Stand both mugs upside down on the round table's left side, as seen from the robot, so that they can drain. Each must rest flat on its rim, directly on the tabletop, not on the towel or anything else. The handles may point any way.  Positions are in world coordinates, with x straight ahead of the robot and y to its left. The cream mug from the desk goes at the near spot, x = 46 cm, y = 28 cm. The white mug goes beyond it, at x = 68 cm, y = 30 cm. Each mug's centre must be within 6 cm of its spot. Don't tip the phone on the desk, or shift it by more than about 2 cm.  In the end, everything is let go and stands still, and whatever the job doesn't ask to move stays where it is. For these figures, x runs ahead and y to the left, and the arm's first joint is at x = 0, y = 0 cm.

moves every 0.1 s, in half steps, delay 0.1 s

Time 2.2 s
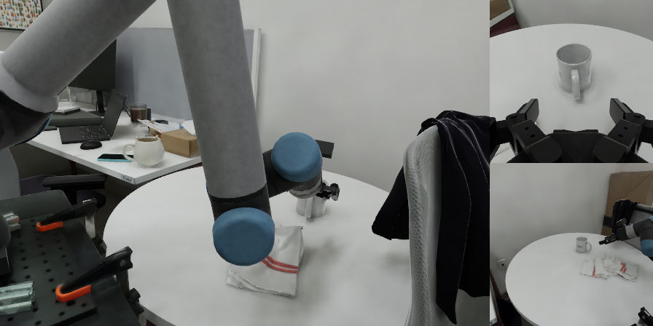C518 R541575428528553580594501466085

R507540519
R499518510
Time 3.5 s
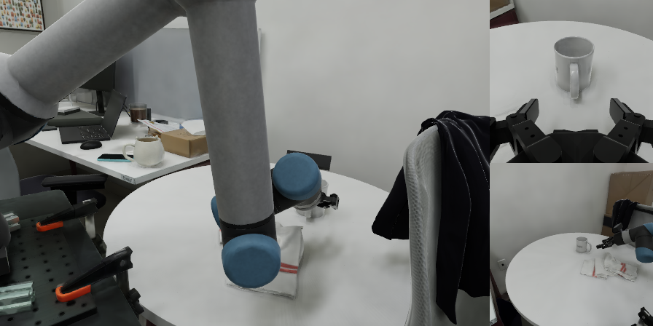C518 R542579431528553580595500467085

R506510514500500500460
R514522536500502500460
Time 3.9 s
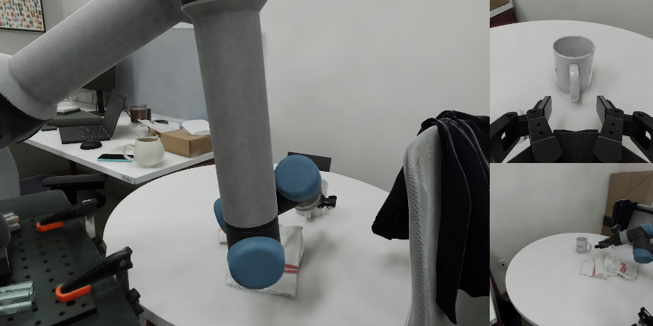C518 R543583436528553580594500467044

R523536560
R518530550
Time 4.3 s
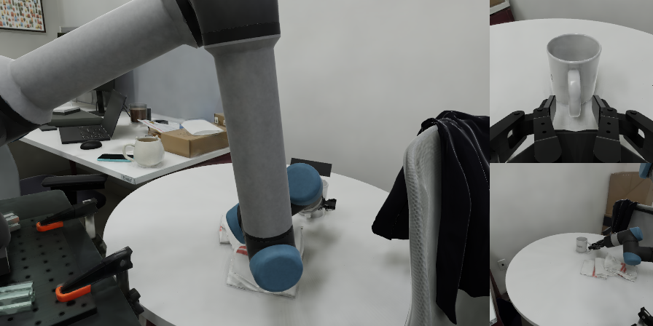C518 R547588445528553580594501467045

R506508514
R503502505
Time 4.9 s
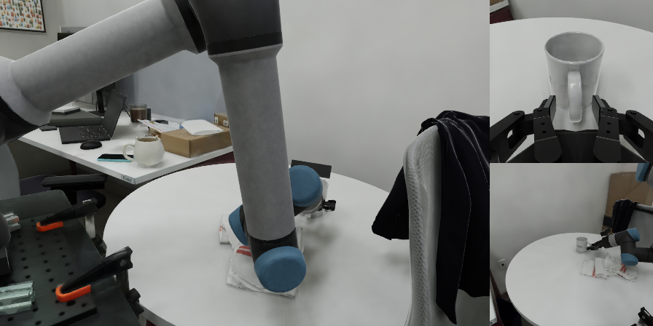C518 R547590446528553580594501467045

R502500501500500500460
R502500501500500500460
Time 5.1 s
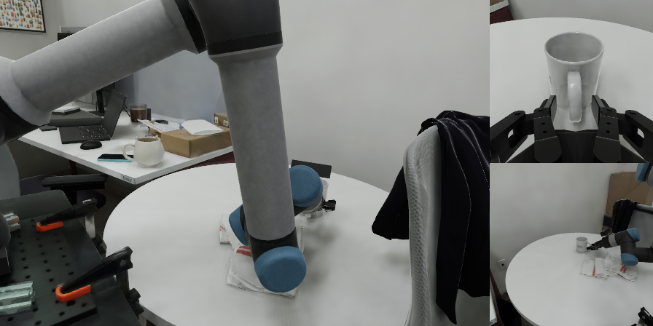C518 R547590446528553580594501467029

R500500500500500500471
R500500500500500500485
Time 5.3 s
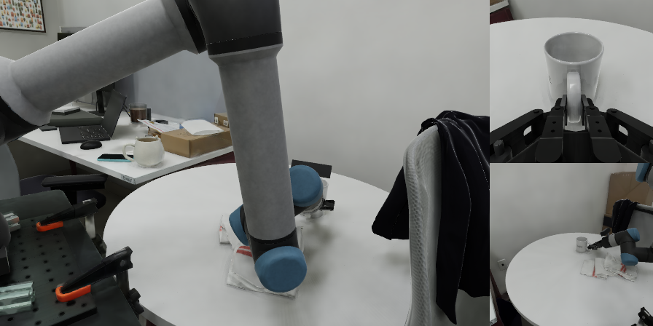C518 R547590446528553580594501467015

R500500500500500500486
R500500500500500500486
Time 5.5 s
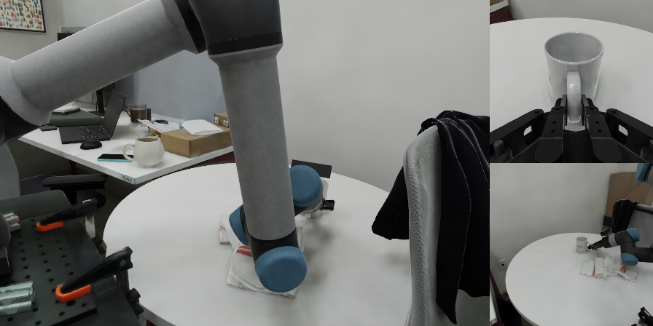C518 R547590446528553580594501467015

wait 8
R500492500
R500484500
R500462500
R502444501
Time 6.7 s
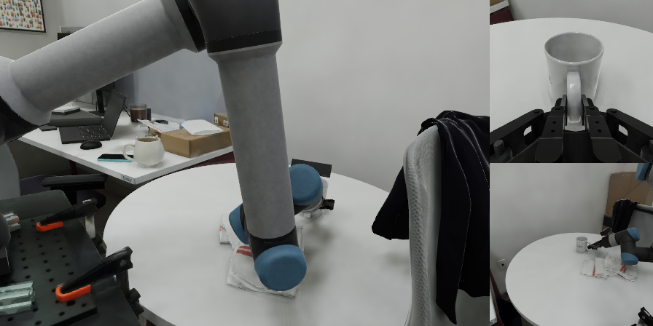C518 R547588446527553580594501467015

R493420517502496513490
R485410535506492527490
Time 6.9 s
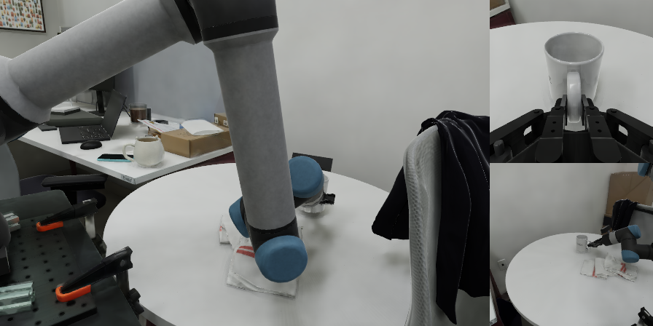C518 R547583447526553580595503468015

R468424563511490554490
R459448577512490569490
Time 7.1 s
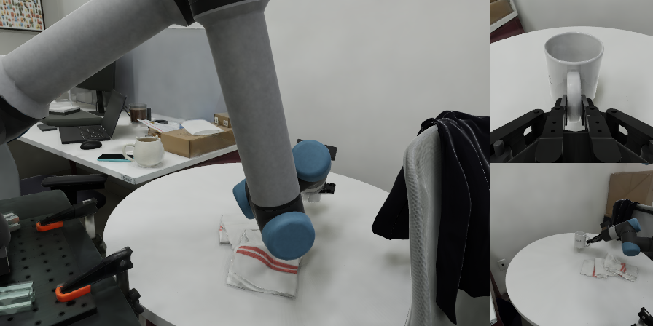C518 R544576451516554583594517471015

R451468585508492582490
R449470585506494583490
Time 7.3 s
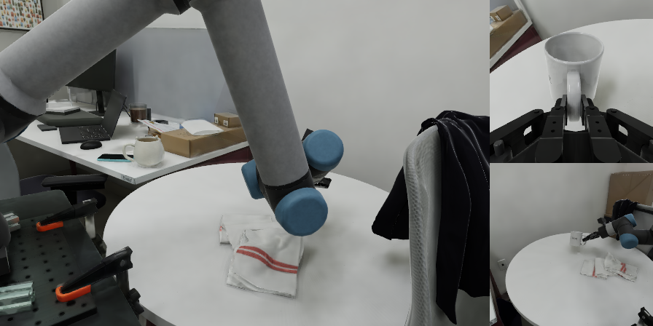C518 R540574459499553585587543474015

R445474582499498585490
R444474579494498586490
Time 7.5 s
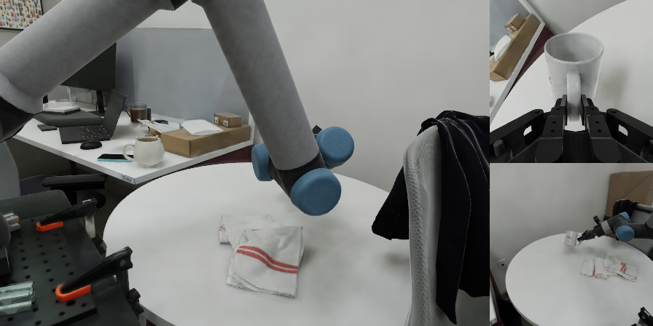C518 R534573466483551585572565475015

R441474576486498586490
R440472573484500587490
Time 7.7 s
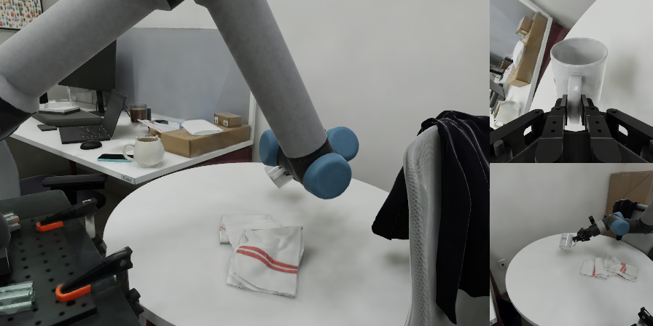C518 R529571473469547582552581473014

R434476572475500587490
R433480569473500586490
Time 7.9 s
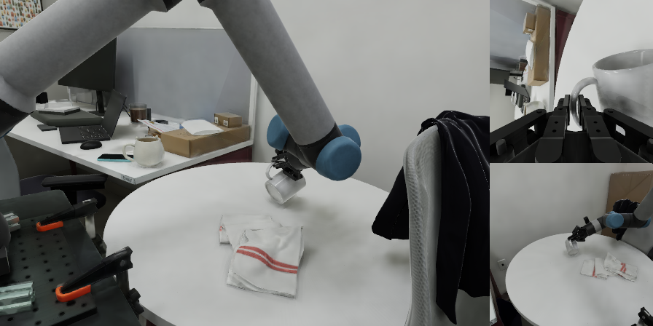C518 R523569479456542580527590467008

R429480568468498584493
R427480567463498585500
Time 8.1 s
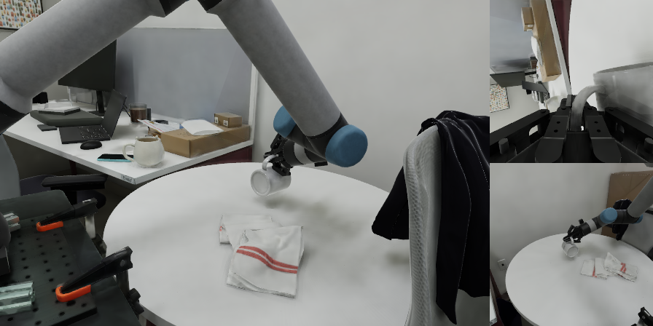C518 R517568485445536575503591458004

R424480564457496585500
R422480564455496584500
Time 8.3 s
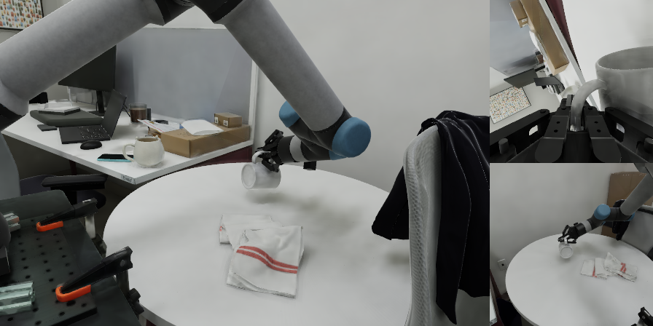C518 R510566491435530570480582446004

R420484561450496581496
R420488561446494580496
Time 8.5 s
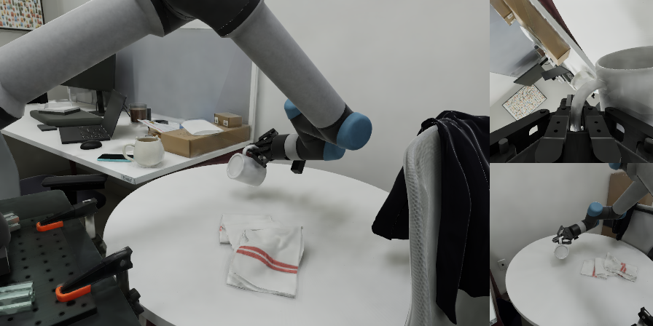C518 R503564497427522565461565435004

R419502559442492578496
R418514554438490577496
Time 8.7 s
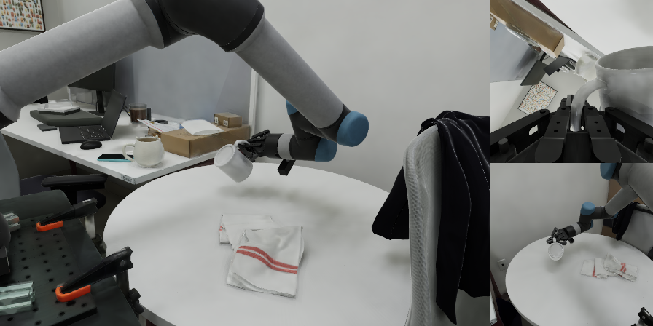C518 R495564502421514560449541424004

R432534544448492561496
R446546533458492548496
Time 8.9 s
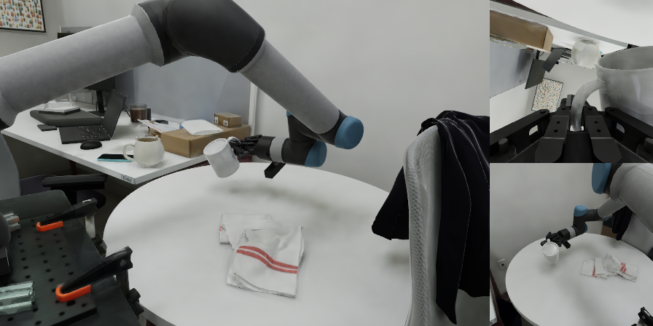C518 R488567506417507555446514417004

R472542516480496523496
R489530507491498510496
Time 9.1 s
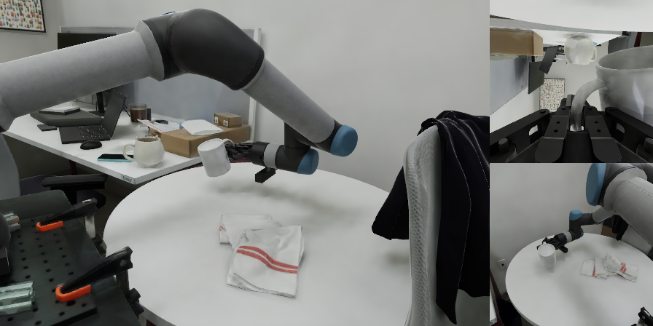C518 R485571508416503554446501416004

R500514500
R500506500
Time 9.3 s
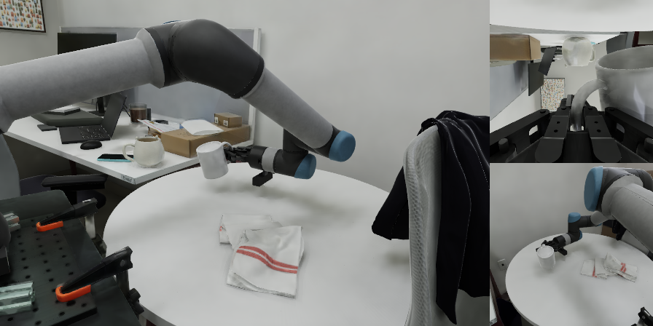C518 R485573508416504554446501416004

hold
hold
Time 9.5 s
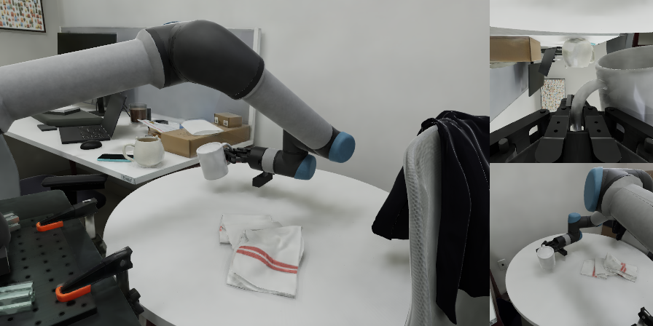C518 R485573508416504554446501416004

R501502509499502497496
R505504516
R512510535496502492496
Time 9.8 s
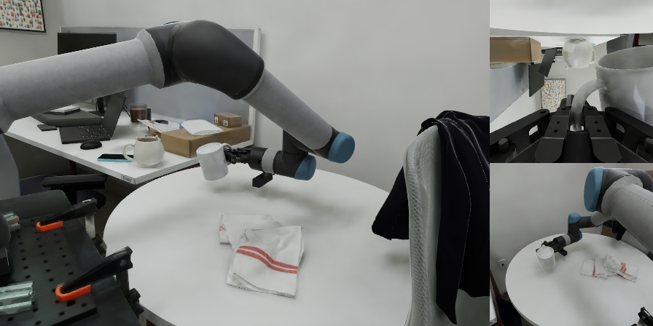C518 R485574509416505554446500416004

R516512549495502490496
R515522553491504489496
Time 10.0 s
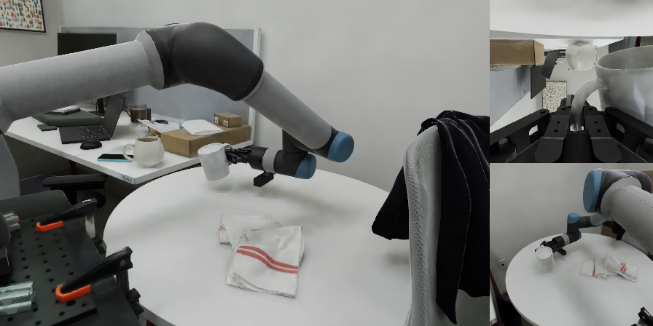C518 R487575513417508554445501416004

R514526548492504491496
R510530535494504494496
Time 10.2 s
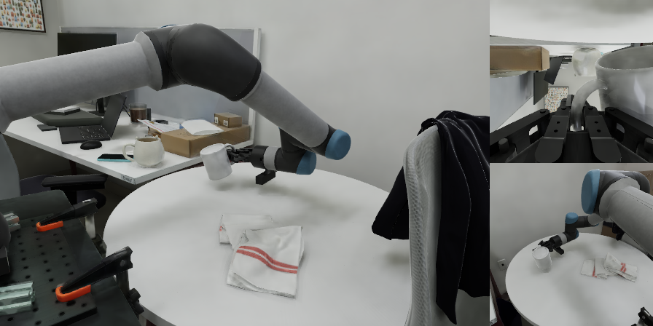C518 R488578518418512555444500417004

R506530527497502495496
R502524513
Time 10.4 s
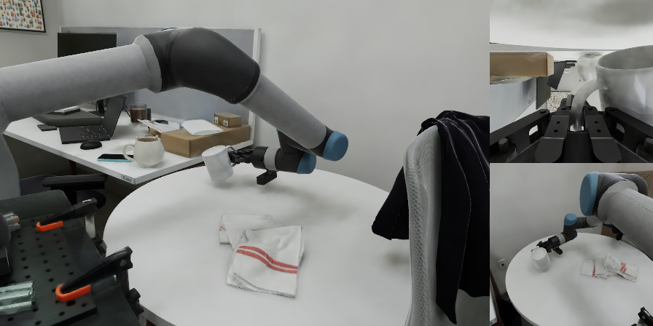C518 R489580520418514556443500418004

R500520508
R499512502
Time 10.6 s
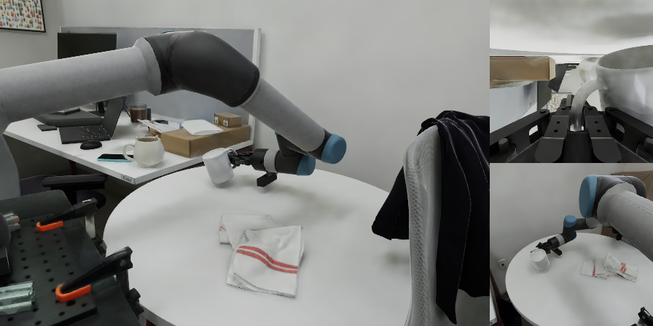C518 R489582521418514556443500418004

R499508502
hold
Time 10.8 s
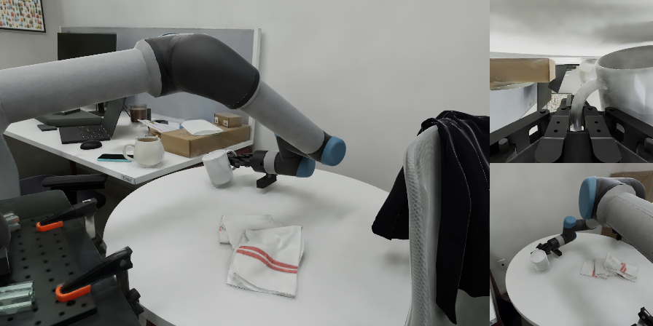C518 R489583521418514556443500418004

hold
hold
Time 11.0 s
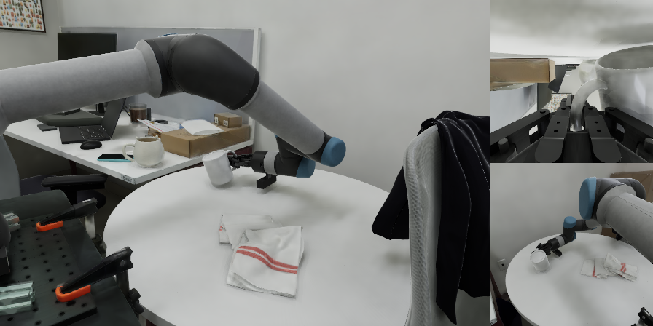C518 R489583521418514556443500418004

hold
R499502502
R499504502498500499496
R499506502
R500504500
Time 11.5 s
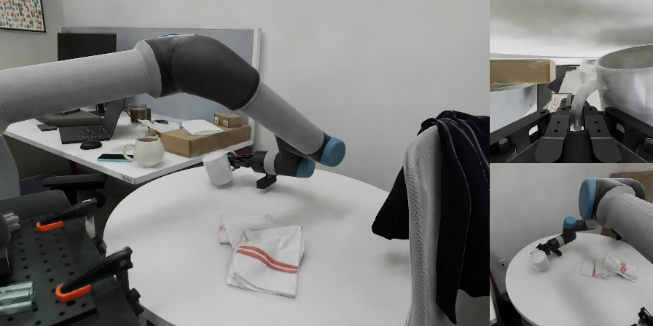C518 R489584521418515556443500418004

R506504500499500497516
R511510497497500495516
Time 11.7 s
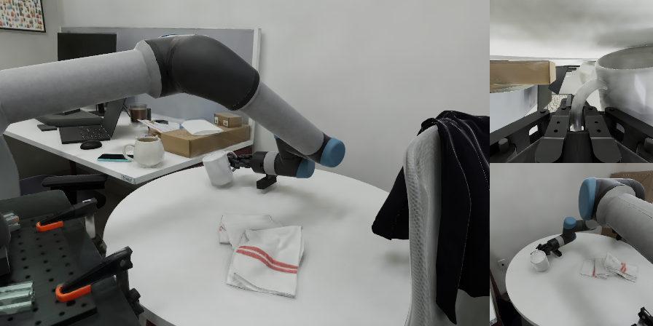C518 R489584521419515556443500418004

R516514496494500492516
R516512495494500492506
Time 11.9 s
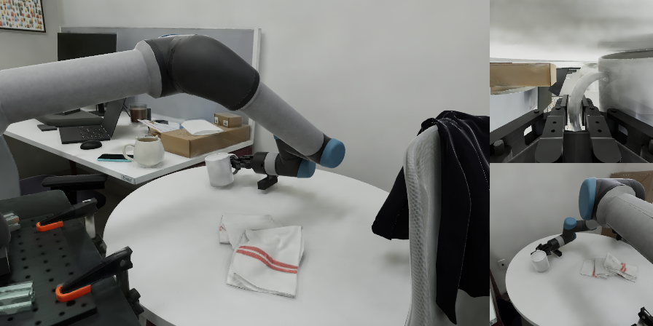C518 R491586521419518556443500418020

R518508495494500492500
R520506496494500492500
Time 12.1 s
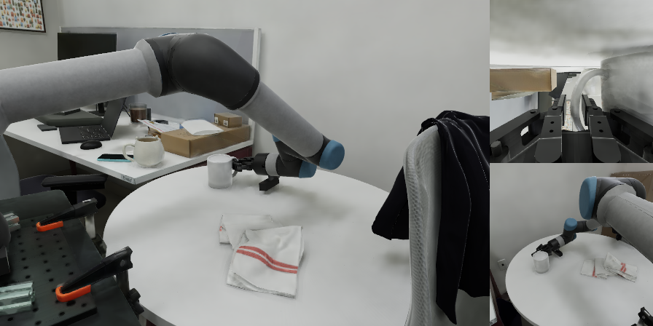C518 R492588521419521555443499418020

R520506496495500490500
R520504496495500490500
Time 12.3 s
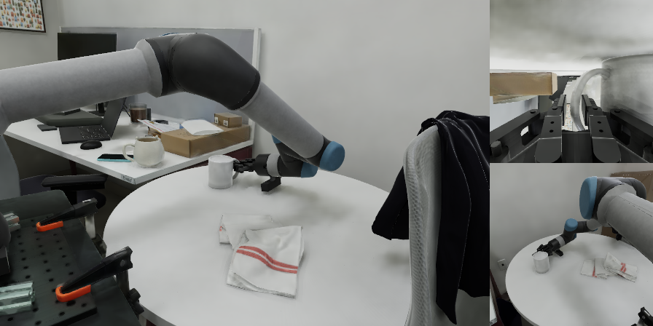C518 R493590520420524555443499418020

R518504495495500490500
R518504495495500490500
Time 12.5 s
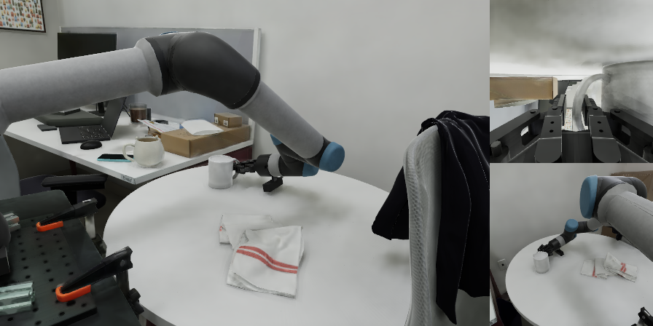C518 R494591520420527554444499417020

R518504495495500490500
R519504493495500490500
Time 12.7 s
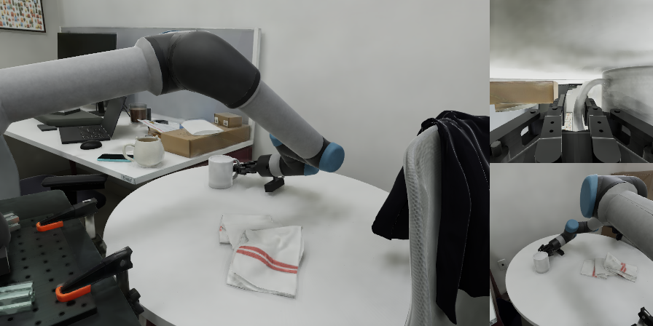C518 R496592520421530554444500417020

R514498496496500492500
R509492497
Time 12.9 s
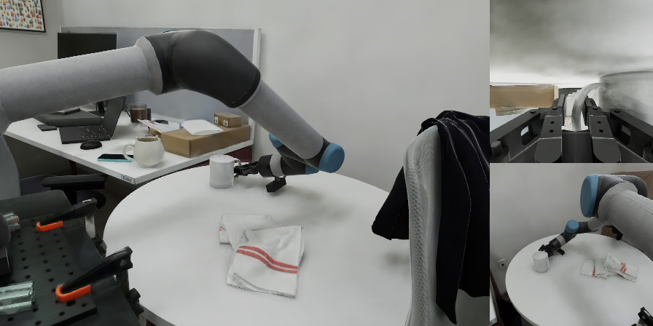C518 R497594519422533553444499417020

R506488500
R504490499
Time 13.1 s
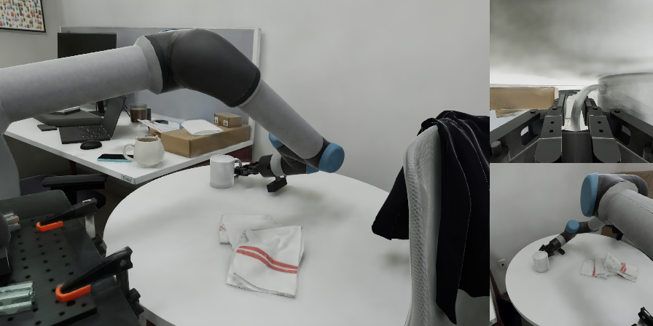C518 R497593519422534553444499417020

R504490499
R504490499
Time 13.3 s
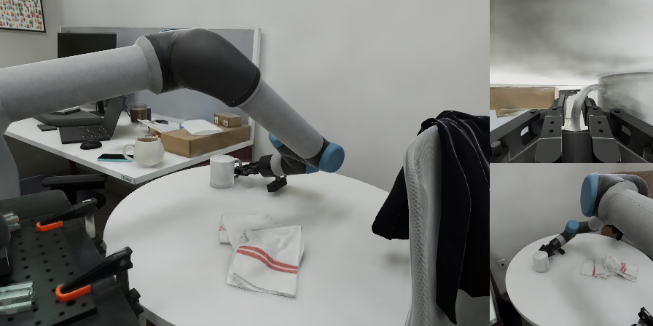C518 R497593519422534553444500417020

R504492499
R503496499
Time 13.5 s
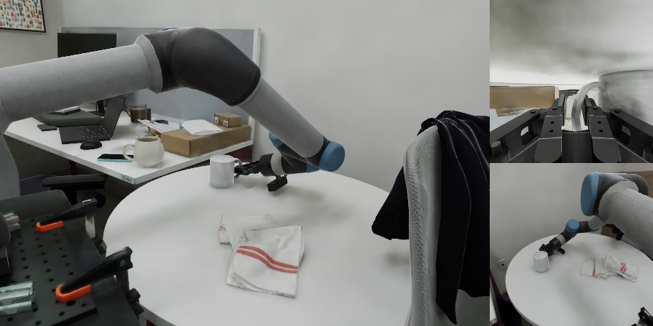C518 R497592519422534553444500417020

hold
hold
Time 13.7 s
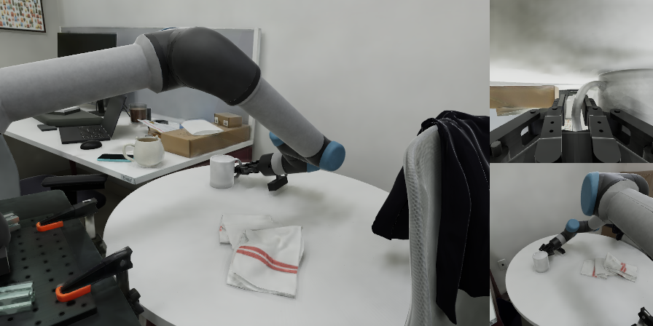C518 R497592519422534553444500417020

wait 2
R505498497
R511496493
R523490486
R532486478
